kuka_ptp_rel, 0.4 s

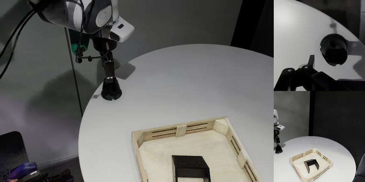R joints 15 26 16 -117 -10 141 51, 512 302 98, -2 1 -100, 23 97 0, 84. Camera 272 -398 751, 32 63 -71, 89 -45 0

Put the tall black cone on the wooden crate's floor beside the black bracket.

PTP_REL {A1 0.05, A2 -0.03, A3 -0.03, A4 -0.03, A5 -0.13, A6 0.07, A7 0.15}
